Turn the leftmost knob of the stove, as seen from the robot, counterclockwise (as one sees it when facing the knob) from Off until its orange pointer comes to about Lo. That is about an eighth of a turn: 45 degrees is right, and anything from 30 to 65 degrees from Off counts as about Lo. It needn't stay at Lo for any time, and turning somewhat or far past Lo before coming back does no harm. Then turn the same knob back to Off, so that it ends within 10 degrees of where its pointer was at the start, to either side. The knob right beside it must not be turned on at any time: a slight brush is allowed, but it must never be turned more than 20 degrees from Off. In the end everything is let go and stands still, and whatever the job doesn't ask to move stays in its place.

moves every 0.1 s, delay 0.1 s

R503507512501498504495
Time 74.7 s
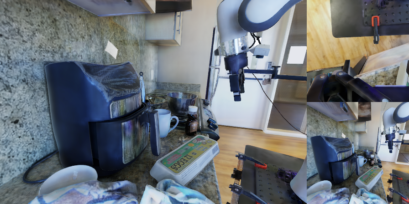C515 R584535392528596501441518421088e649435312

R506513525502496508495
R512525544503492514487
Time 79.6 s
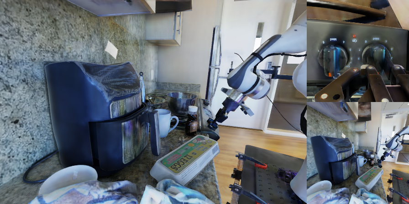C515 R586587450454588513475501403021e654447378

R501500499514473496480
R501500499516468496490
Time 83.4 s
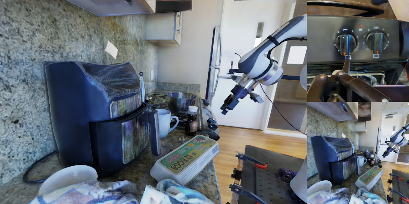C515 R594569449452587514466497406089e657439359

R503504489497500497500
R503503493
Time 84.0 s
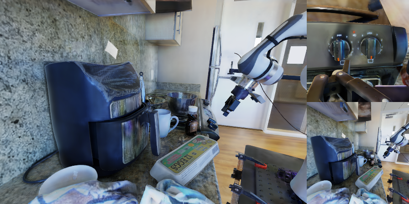C515 R595570447455589512466496406089e655438358

hold
hold
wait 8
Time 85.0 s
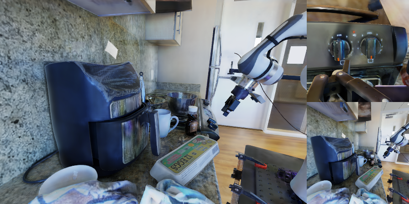C515 R595570447455588512466496406089e655438358

hold
hold
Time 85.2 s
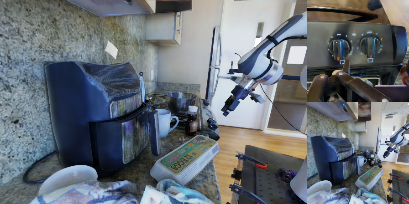C515 R595570447454588512466496406089e655438358

hold
hold
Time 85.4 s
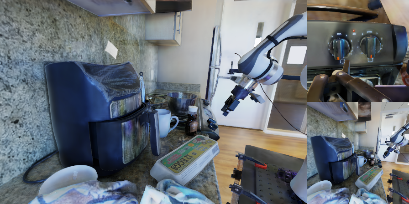C515 R595570447454588513466496406089e655438358

hold
hold
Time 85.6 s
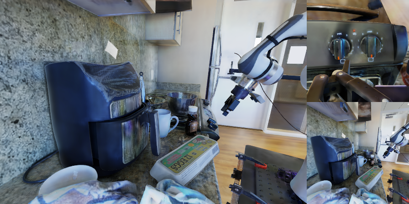C515 R595570447454588513466496406089e655438358

hold
hold
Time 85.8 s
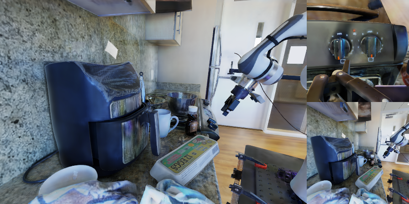C515 R595570447454588513466496406089e655438358

done
